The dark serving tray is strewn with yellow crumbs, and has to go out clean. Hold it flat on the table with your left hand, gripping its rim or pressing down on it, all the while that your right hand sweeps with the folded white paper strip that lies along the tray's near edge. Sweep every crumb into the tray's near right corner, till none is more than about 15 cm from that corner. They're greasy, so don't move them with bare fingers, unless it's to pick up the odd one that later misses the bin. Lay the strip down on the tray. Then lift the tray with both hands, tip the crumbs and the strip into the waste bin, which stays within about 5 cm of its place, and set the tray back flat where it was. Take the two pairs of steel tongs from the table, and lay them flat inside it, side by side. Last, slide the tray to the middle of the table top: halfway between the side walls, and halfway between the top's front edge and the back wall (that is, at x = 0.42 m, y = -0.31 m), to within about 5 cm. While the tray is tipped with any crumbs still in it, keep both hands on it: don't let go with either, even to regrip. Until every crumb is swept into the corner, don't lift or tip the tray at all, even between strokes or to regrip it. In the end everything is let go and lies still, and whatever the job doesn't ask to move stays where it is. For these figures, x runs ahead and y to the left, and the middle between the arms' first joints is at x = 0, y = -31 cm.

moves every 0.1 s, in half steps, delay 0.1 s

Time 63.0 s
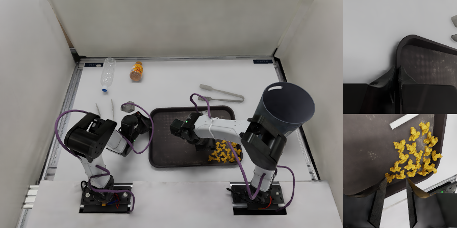C559 R538720339544583534588453499032 L468728383530544585578437505007

R494492463487442475500 L501508497
R493492464487442475500 L501508497
R495494465486442473500 L501510497
R495494465486442473500 L501510497
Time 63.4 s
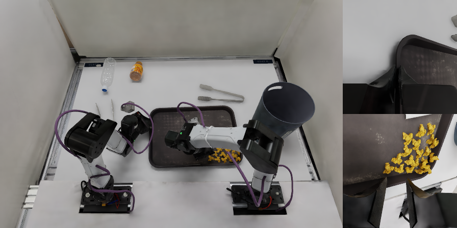C559 R535719334541581541581447524032 L468728383530544585578437505007

R497496464486442473500 L501510497
R497498464486442473500 L501508497
R495498465486442473500 L499508498
R492498467486442473500 L499508498
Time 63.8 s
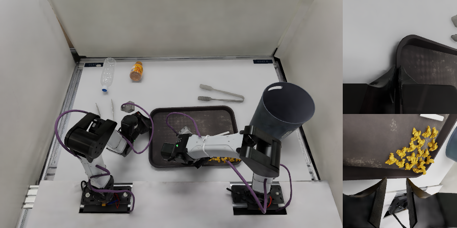C559 R534719329538580547566441547032 L468728383530544585578437505007

R490498467487442475505 L501508497
R490498467487442475505 L501508497
R490500467486442473500 L501510497
R488502468487442475500 L499508498
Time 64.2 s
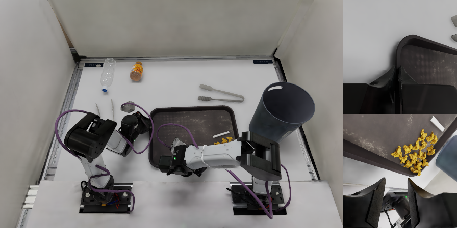C559 R532718324533580551545439565036 L468728383530544585578437505007

R488508473487442475500 L501510497
R487514477487442475500 L501510497
R489530494486444478500 L501508497
R487544510486446480500 L501508497
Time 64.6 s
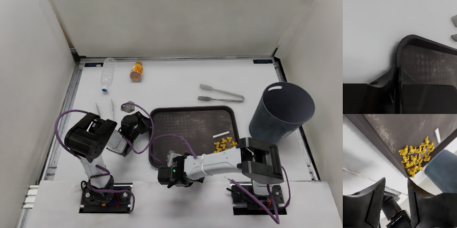C559 R531718321527580554521441578036 L468728383530544585578437505007

R491540513491460484500 L501508497
R487538519492466488500 L501510497
R485536520495472494500 L499508498
R489536520497476493500 L499510498
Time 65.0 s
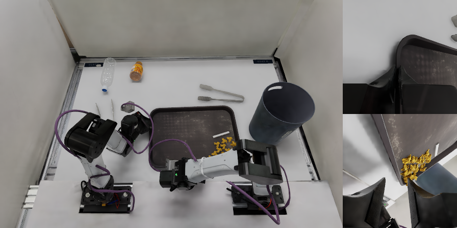C559 R531723323523581554504443582036 L468728383530544585578437505007

R493530519498482495500 L501508497
R490526518498486496495 L501510497
R492522517498490496495 L501510497
R495522518499492498500 L501508497
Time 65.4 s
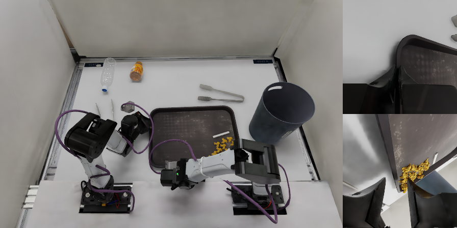C559 R530727325521581555499444583032 L468728383530544585578437505007

R498518514500494496500 L501508497
R499518512501494497493 L501508497
R497518512501494497493 L501508497
R497518512499494498495 L499510498
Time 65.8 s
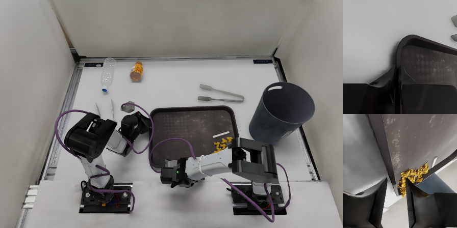C559 R530728327521581555498444583025 L468728383530544585578437505007

R498514510 L499508498
R498512505 L499508498
R499510503 L501510497
R500508500 L501508497
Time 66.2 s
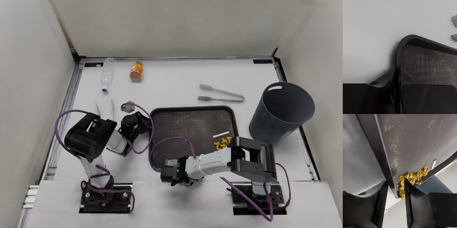C559 R529729328520581555498445583025 L468728383530544585578437505007

R502508499 L501508497
R503508501 L501508497
R502508499 L501510497
R500504500 L501508497
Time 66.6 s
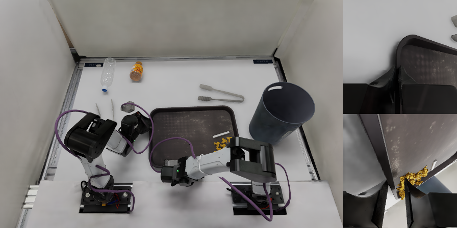C559 R530730328521581555496445583025 L468728383530544585578437505007

R497504499 L501508497
R497504499 L501508497
R498504496 L501510497
R498504496 L501510497
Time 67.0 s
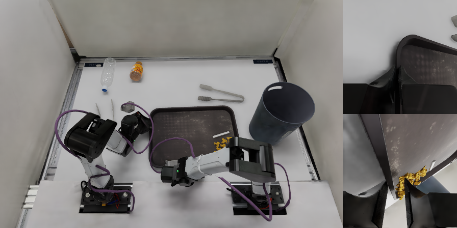C559 R530730329521580556495444583025 L468728383530544585578437505007

R498504496 L501508497
L501510497
L499508498
L501508497
L499508498
L501508497
R501502497500502500476 L501508497
R501502497500502500476 L501508497
R500500500500502500486 L499510498
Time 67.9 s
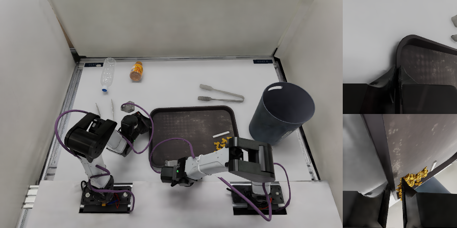C559 R530731328521581554495445584007 L468728384529544585578437506007

R499494503503500501495 L501508497
R499494503503500501494 L503508497
R499494503503500501494 L503508497
R496482502 L498492496497502503494
R495472498503498501494 L492476497497500503494
R490438502503494501494 L479442492499496503494
R484404509503490503494 L472408491501494502494
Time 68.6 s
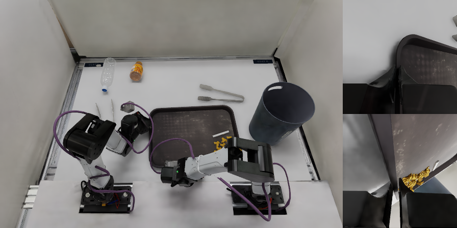C559 R530731327521581554494446584007 L467728382528548583579439508008

R478364519504488505494 L462368493506490499494
R475334527507484506494 L460330505516486497494
R485358529511488504494 L480350518521490493494
R494352536516488502494 L489330529527492492494
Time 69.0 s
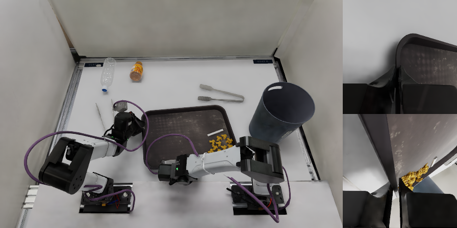C559 R524719326514586550492451587007 L457718375518557580581446520007

R510382537520490495494 L506360537530498489494
R511354548524488496494 L499326538534496489494
R514368551528490494494 L507336545540498486494
R519382551530492493494 L513348549542500486494
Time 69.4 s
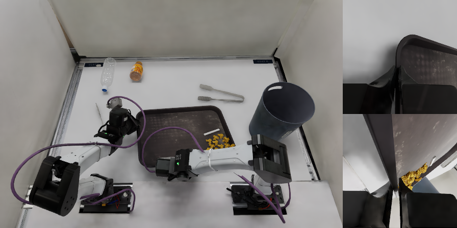C559 R522711326511588546491455589007 L454712373514562577582449526007

R519364557532488494494 L509322549544496487494
R518378555532490494494 L513336549544498487494
R520382555533490496494 L514338551546498486494
R524400553535492495494 L521354552549502482494
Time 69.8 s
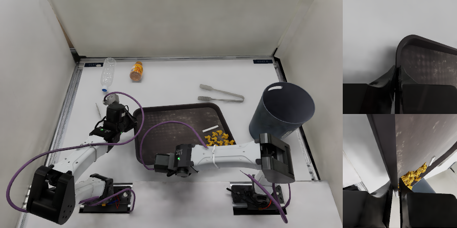C559 R521705327510588546488455589007 L452706373510563577583452529007

R519374557536490497494 L513324549550498484494
R519376557536492497494 L514324551550500484494
R521380556536492497494 L517326552550500484494
R524398553535492495494 L521346552551502481494
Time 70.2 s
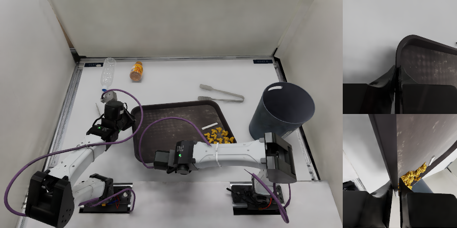C559 R521700328509588546487455588007 L450701373508563577583453530007

R525412550535494495494 L523362551550502480494
R525414550535494495494 L526364552550504480494
R525414550535496495494 L526364552550504480494
R524418548535496495494 L526368552551504481494
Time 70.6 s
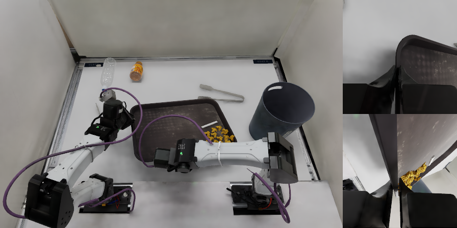C559 R521698328508588546486455588007 L450699373508562578583452530008

R520390555536492497494 L515336548548498485494
R513370558536488497494 L503318540542494490494
R510392551531488495494 L498350534534494493494
R510386551529486496494 L494354525529490496494
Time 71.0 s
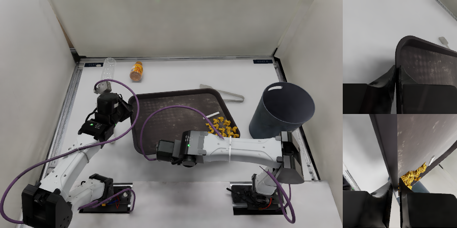C559 R522683333504585553486448584007 L451678376509551585580445524008

R511388550524484496494 L493362519523488498494
R518376554523484496494 L497346519519486503494
R524364559523482498494 L505330522520486504494
R541368563524484500494 L527334530520488504494
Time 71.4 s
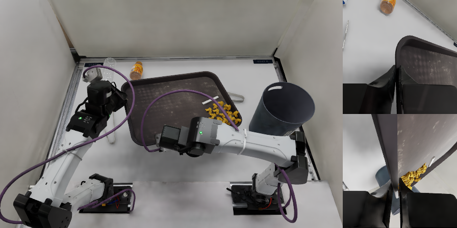C559 R522667338497582557482444581007 L449658376502547588580446527008

R554376566524486500494 L539344533520488504494
R559400559524488500494 L550370532520490504494
R558420551523492498494 L552392532518490505493
R553436544522494499494 L551408530516492506493
